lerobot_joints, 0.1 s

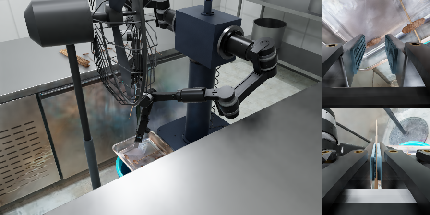R joints -9 29 -120 82 33 51, 418 -31 741, 40 68 -61, 30 -73 -61, 1. L joints 25 91 -52 116 -60 -24, 465 14 446, 21 -17 -96, 55 83 -3, 28. Camera 1024 1099 1522, -46 -69 -56, -83 56 0
{"right_j1.pos": -9.2, "right_j2.pos": 28.8, "right_j3.pos": -120.2, "right_j4.pos": 82.0, "right_j5.pos": 32.9, "right_j6.pos": 50.7, "right_grip.pos": 1, "left_j1.pos": 25.5, "left_j2.pos": 91.0, "left_j3.pos": -51.5, "left_j4.pos": 115.6, "left_j5.pos": -59.8, "left_j6.pos": -23.6, "left_grip.pos": 33}

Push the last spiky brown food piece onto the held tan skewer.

{"right_j1.pos": -9.2, "right_j2.pos": 28.8, "right_j3.pos": -120.2, "right_j4.pos": 82.0, "right_j5.pos": 32.9, "right_j6.pos": 50.7, "right_grip.pos": 0, "left_j1.pos": 26.8, "left_j2.pos": 90.7, "left_j3.pos": -51.0, "left_j4.pos": 116.5, "left_j5.pos": -56.2, "left_j6.pos": -20.8, "left_grip.pos": 34}
